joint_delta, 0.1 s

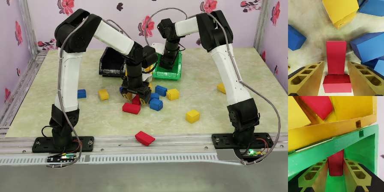R joints 26 133 106 -35 8 -46, 513 -90 35, 47 7 -88, 83 -37 42, 31. L joints -50 103 64 -42 -5 -21, 236 55 18, 15 -5 -99, -46 -89 -3, 51. Camera -835 50 748, 83 -2 -55, -2 -100 0

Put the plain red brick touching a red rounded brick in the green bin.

R498499493508504499489 L503502501515506502501
